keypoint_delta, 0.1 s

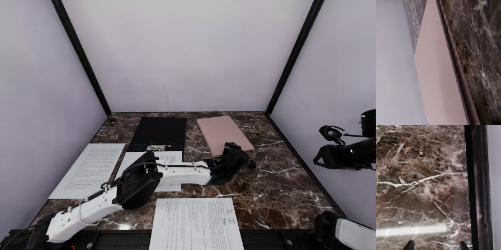R 468 414 286, 3 91 41, 100 0 -9, 38. L 202 534 432, 36 35 86, -17 93 -31, 84. Camera 582, -1 64 76, 100 1 0

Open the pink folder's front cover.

R500500500495500500504500500 L501495501503502499502493502
